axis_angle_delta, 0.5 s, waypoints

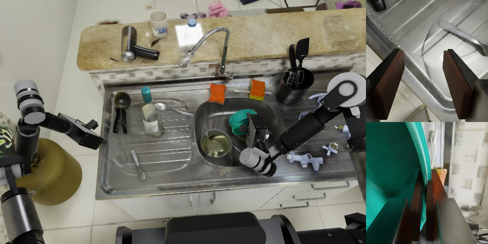R 532 -253 173, 92 -4 -39, 38 -3 92, 3. L 427 337 264, 17 -30 -94, -65 -75 12, 30. Camera 5 46 1108, 49 -2 -87, -7 -100 -2

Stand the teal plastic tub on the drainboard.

right position: -2.9 6.8 6.4; rotation: 0.48 0.43 -0.77 30.0; gripper: 0.0
left position: -0.5 5.0 4.3; rotation: -0.40 -0.85 -0.36 0.1; gripper: 2.9
